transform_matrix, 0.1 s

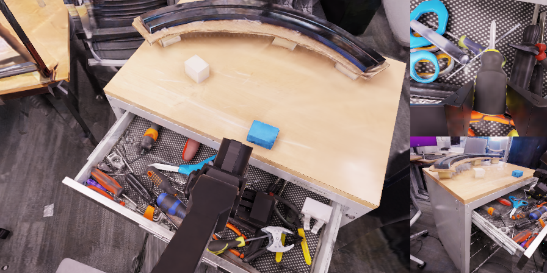R 322 7 -55, 37 -8 -92, 8 -99 12, 27. Camera 107 -30 591, 45 23 -87, 46 -89 0
matrix: 0.924 0.081 0.374 0.322 0.121 -0.989 -0.085 0.007 0.363 0.123 -0.923 -0.055; gripper: 0.027

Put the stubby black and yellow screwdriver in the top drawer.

matrix: 0.923 0.083 0.376 0.326 0.126 -0.988 -0.090 0.004 0.364 0.131 -0.922 -0.083; gripper: 0.000
